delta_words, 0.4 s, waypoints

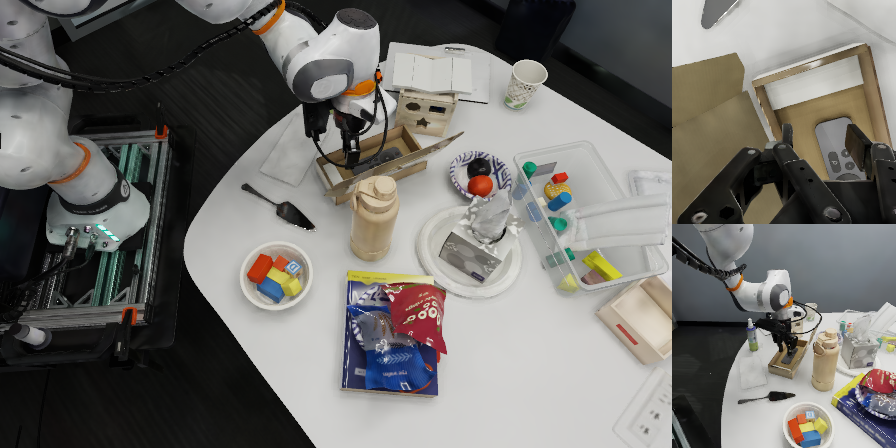R 28 819 607, -3 99 -10, -11 10 99, 49. Camera 918, 0 88 47, 100 0 0

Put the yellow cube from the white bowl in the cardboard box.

R left 85 up 25 near 85 tipnear 5 cw 19 close 1
